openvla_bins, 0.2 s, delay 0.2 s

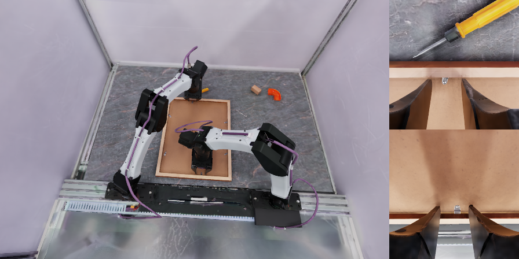R 28 181 909, -1 49 87, 100 7 -3, 36. L -9 -165 1083, 1 4 100, 100 5 -2, 36. Camera 910, 1 -48 -88

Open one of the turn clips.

129 128 127 128 128 128 96 127 128 128 128 128 128 94
